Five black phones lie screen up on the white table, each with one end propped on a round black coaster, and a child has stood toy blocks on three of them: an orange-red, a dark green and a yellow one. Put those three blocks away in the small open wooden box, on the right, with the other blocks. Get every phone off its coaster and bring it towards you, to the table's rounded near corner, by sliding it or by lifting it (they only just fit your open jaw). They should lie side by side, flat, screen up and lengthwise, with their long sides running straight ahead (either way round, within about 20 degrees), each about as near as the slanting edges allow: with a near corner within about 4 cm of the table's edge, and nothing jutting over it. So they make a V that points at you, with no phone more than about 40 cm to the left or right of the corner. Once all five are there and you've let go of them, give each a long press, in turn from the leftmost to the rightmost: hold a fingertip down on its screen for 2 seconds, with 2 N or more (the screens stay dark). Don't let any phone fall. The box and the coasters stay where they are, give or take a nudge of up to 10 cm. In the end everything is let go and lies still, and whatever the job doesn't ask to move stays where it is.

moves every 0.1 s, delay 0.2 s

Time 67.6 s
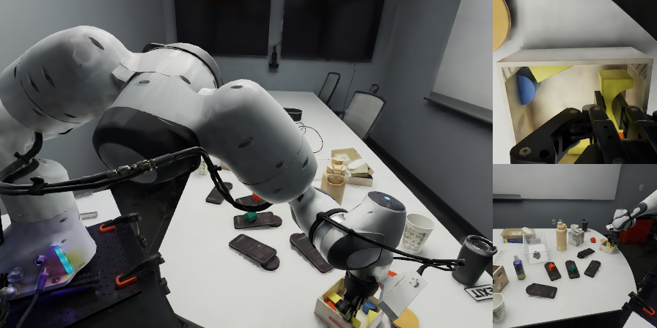C526 R567659353500600501421500439016e473525335

R499497500499500500509
R499496500
R499490499
R499484498
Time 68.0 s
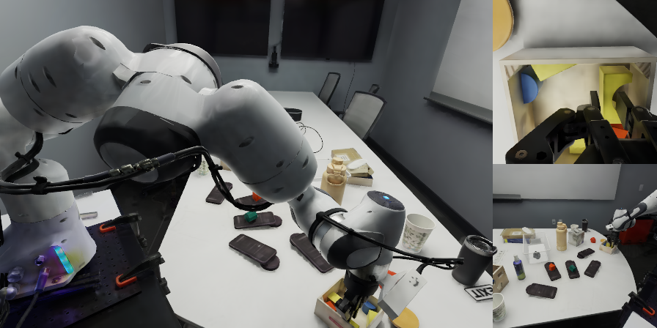C526 R568659354500600501421501439024e473525336

R499472498
R498460499
R493455503
R486454508500502502500
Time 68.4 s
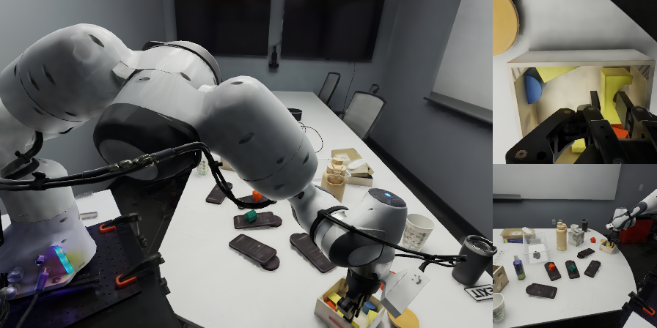C526 R569656353501600501421501438024e473523336

R474459519501507504500
R466464527502513505500
R459473535502517505500
R456480539501520505500
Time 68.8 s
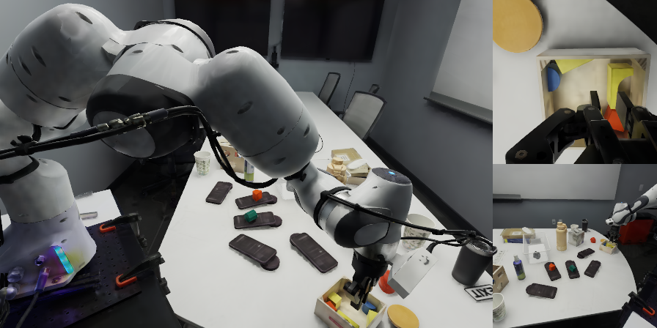C526 R571645356504600500420503440024e471516337

R459484537501519504500
R461488538500520503500
R462490537500521502500
R464491533500520502500
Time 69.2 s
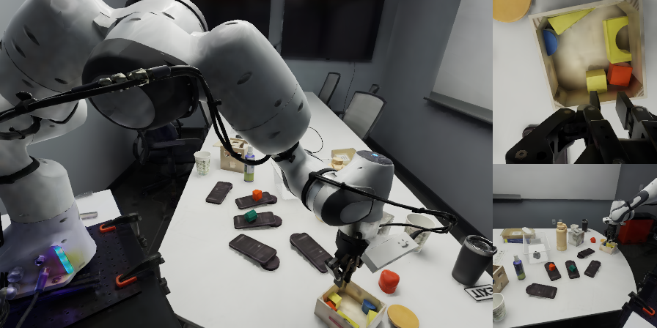C526 R563641368501600502412502453024e470508340

R464491533500521502500
R464491534500522502500
R466491531500521501500
R465491532499521501500
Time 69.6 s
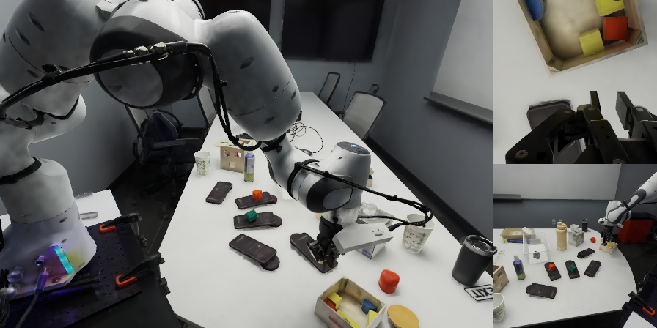C526 R556641380500600504405501470024e469504345

R464491533499521501500
R466491530499520501500
R465490532500521501500
R465490532500522501500
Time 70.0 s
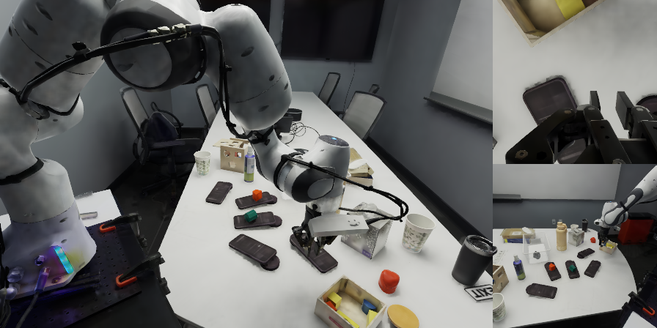C526 R550641390501600504401501486024e469501350

R467491529500520501500
R466491530499521501500
R466491532499522501500
R467492529499521501500
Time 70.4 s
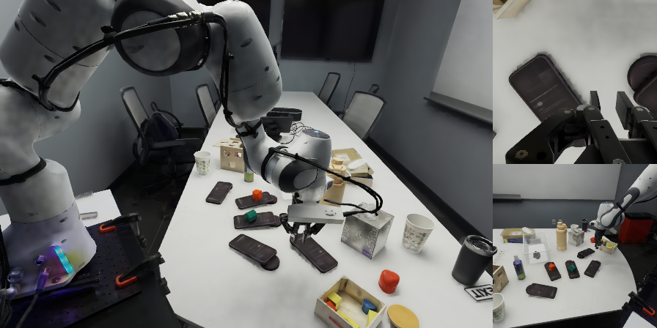C526 R543641404502600506400501506024e468497358

R466492531500521501500
R466492531500521501500
R468492528500520501500
R468492529499521501500
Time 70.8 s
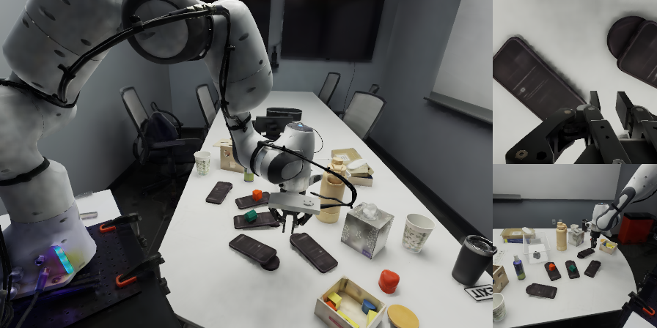C526 R536641416503600506403501525024e466495366

R467492530499522501500
R469492528499521501500
R468492529500521501500
R467492530500521500500
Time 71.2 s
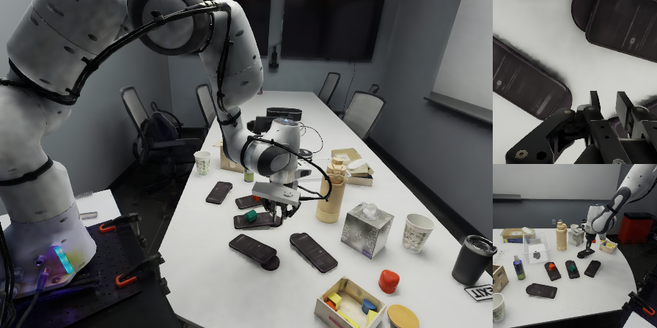C526 R529641427504600506409501542024e464493374

R469493526499520500500
R468494527499521501500
R468494529499522501500
R470495526500521501500
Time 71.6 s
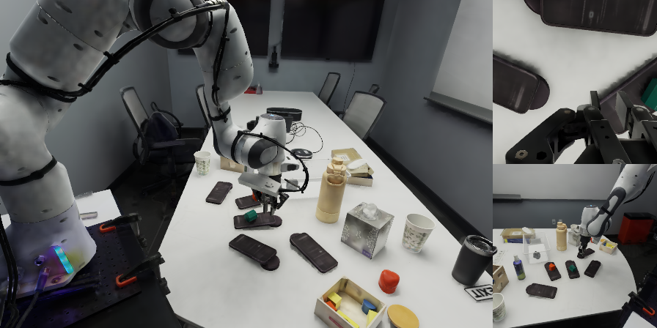C526 R523641439505600507418501557024e461492383

R470498527500521500500
R471501524500520500500
R474503519499518501500
R478507513499515501500
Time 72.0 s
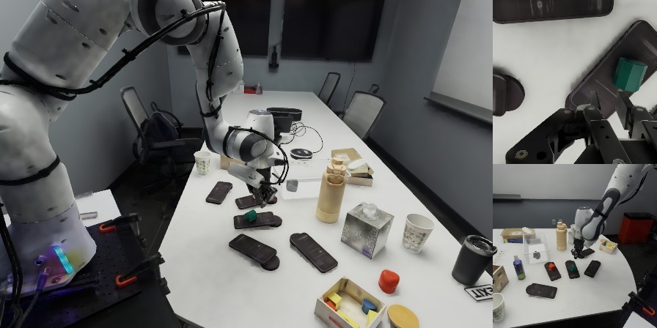C526 R516641451507600506430500571024e458491392

R483511508499513501500
R487514504500511501500
R489515502500509501500
R492515499500507502500
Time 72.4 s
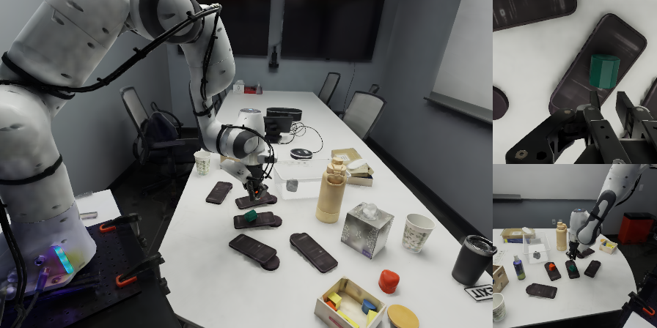C526 R511642457508600505439501579024e454492398

R494514498499506502500
R496514497499505501500
R497514498500505501500
R496514499500504501500
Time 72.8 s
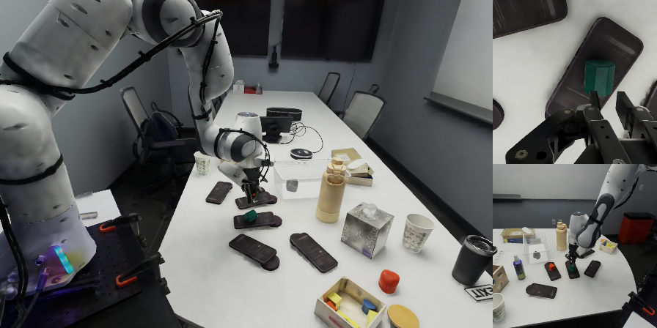C526 R509645458508600505442501581024e454493401

R496513499500504501500
R497510499499504501500
R497507499499504502500
R497505499499504502500
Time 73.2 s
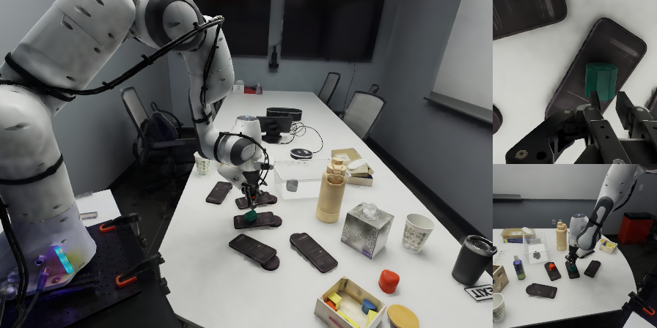C526 R509648457509599505442501582024e455495402

R496504499499504502500
R495503498499504502500
R495504497499504502500
R495503497499503502500
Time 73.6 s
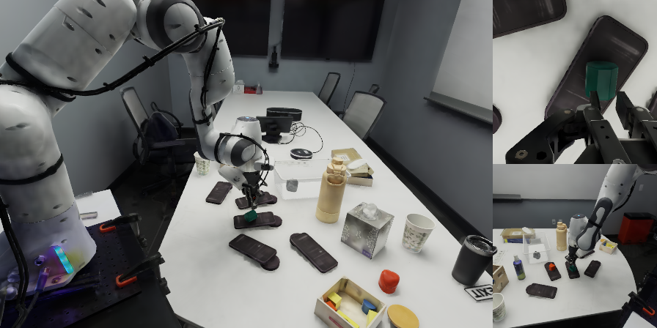C526 R510649458509599505443501582024e455496402

R496502498
R497501498
R498500499
hold
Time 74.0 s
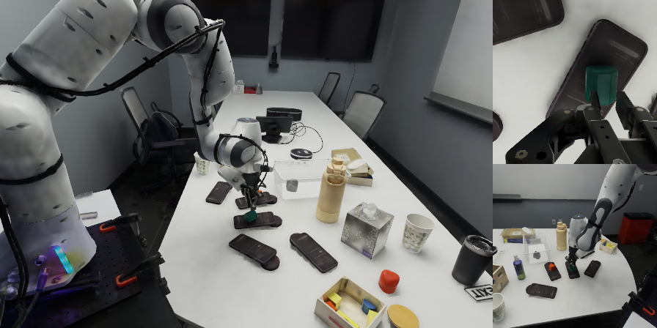C526 R509650457508600505445500584024e455497402

hold
hold
hold
hold
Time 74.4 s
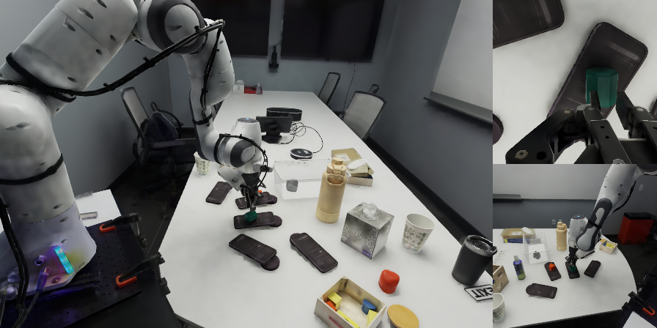C526 R509650457507600504445501584024e455497402

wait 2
R500502500500500500540
R500505500500500500540
R500509500500500500540
R500512500500499500531
R500515500500499500523
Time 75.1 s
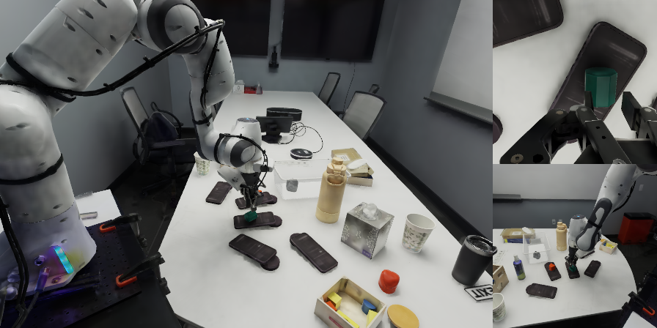C526 R509650457507600504445501584036e455497402

R501517501501499499514
R502513501501499499505
R504513502
R505512503
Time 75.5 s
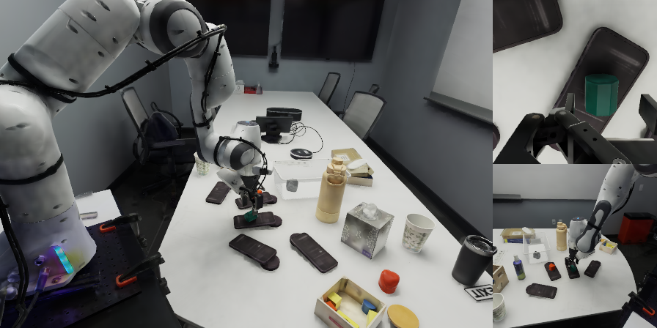C526 R507653457506600503445500584068e456499403

R505511503
R505512502
R505513502502499498500
R505512502502499497500
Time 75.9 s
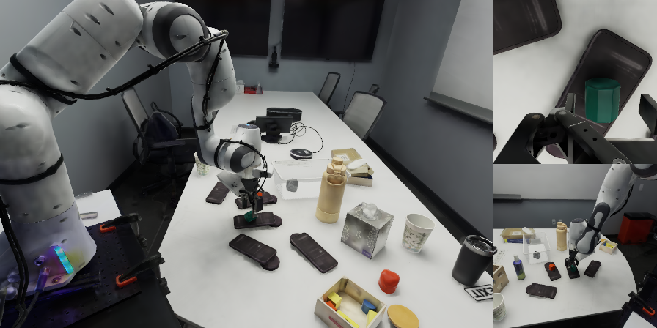C526 R507655457505600503445500584068e457501404

R505510502501499497500
R505507502501499497500
R505505502501499497500
R505503502501499497500
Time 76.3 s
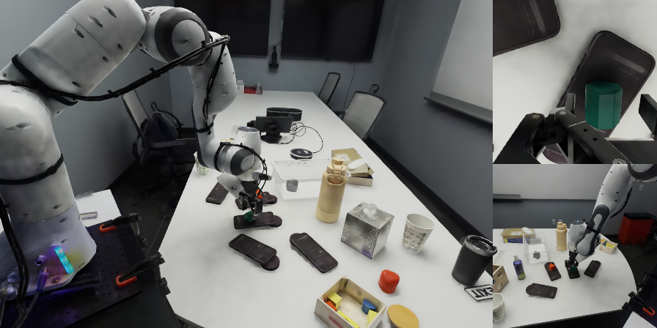C526 R507658457505600503446500584068e458502404

R505503502502499498500
R504503501
R502503500
R502502500
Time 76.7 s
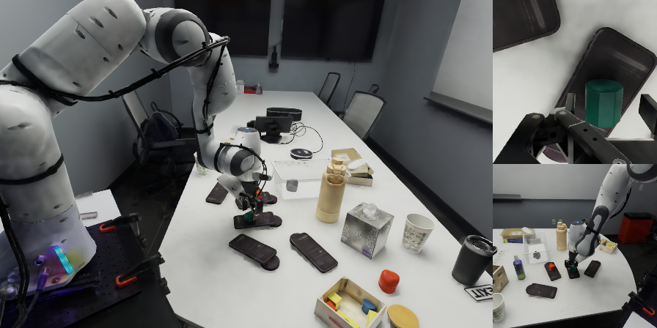C526 R508658457507600504445500584068e457503405

hold
hold
hold
hold
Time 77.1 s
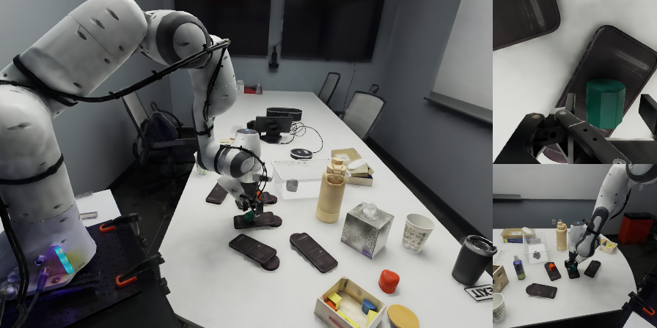C526 R508659457507600505445500584068e458504405

hold
hold
R499499499499499500460
R499499499499499500460
R499499499500499500460
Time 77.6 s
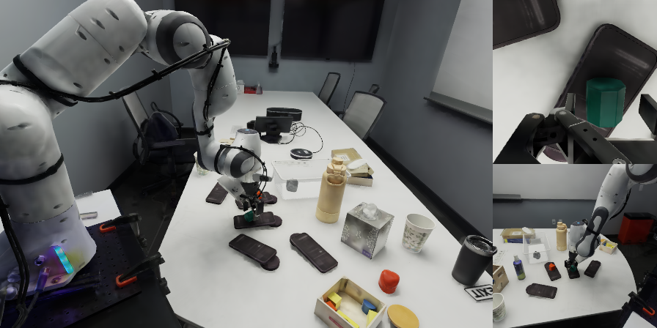C526 R509659457507600505445500584068e458504405

R499499499500500500460
R499499499500500500460
R499499499500500500463
R499499499500500500464
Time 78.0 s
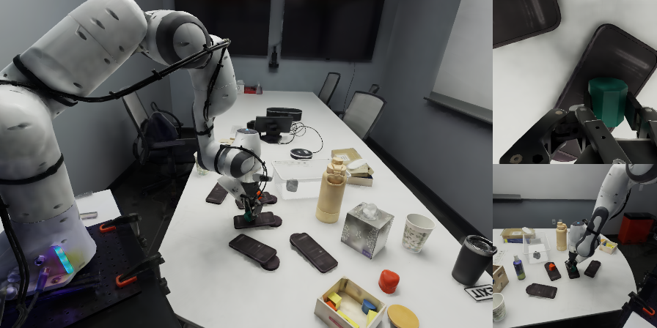C526 R509659457508600505445500583036e458504405

R499499499500500500464
R499499499500500500464
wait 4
R499487499
R499474499
R501460495
R503450491
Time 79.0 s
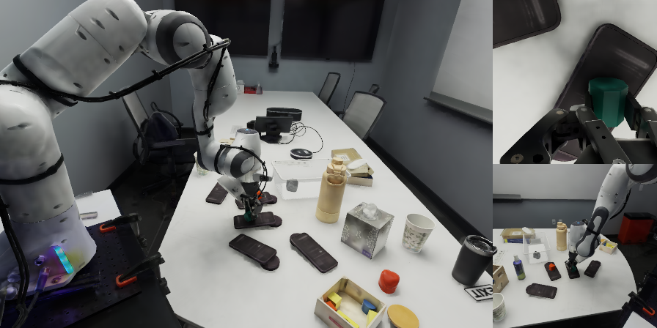C526 R509658458508600505445500583036e457503405

R507451479498500502490
R510455470498499503490
R514468461498499503490
R517479457498500503490
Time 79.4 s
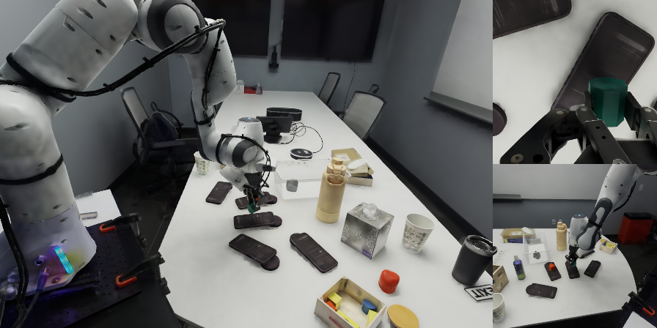C526 R512647456509599505444501583036e456496401

R518487456499500504490
R510492471499500504490
R510494473500500504490
R512495473500500503490
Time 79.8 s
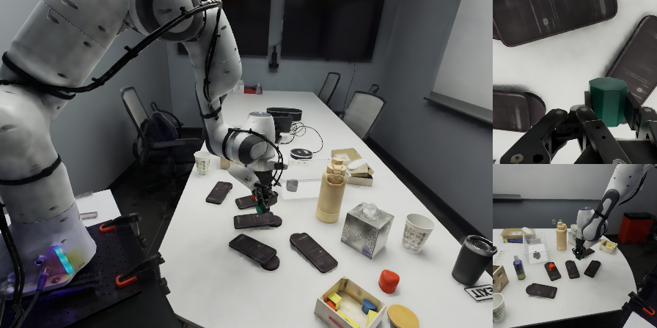C526 R520641443509600504443502582036e457491393

R516495469500500503490
R513495474500500503490
R516495472499500503490
R518495471499500504490
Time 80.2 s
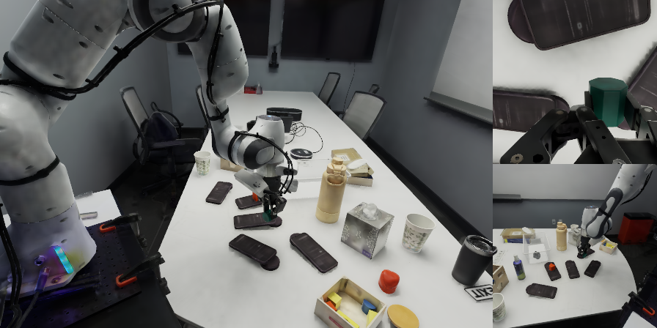C526 R525641433508600503442502582036e459491387

R522494469500500504490
R520494476500500503490
R522495475
R522497474500500503490
